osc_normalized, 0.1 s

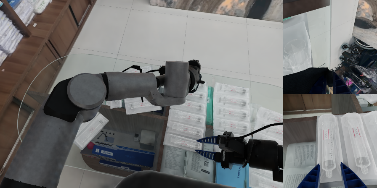R 280 -172 12, 7 81 -58, 100 -9 0, 29. L 566 -128 49, 61 -34 -71, 76 4 64, 9. Camera 130 20 730, 41 7 -91, 18 -98 0

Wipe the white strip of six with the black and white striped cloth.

[0.000, 0.000, 0.000, 0.000, 0.000, 0.000, 1.00, 0.021, 0.000, -0.001, -0.005, -0.015, 0.007, 1.00]
